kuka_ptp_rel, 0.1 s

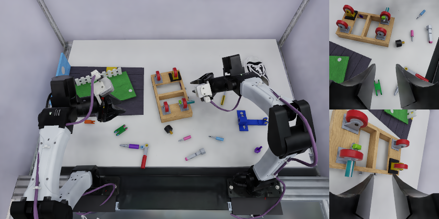R joints 15 96 65 -23 -55 -98, 366 -85 150, 12 88 -47, 68 27 68, 32. L joints 1 53 52 -40 60 36, 223 182 249, 41 -85 -34, -90 -44 0, 35. Camera -181 12 955, 48 2 -88, 1 -100 -2

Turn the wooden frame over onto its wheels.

R: PTP_REL {A1 1.64, A2 2.90, A3 5.37, A4 -4.24, A5 2.95, A6 2.33}
R: GRIP(32.3)
L: GRIP(35.1)
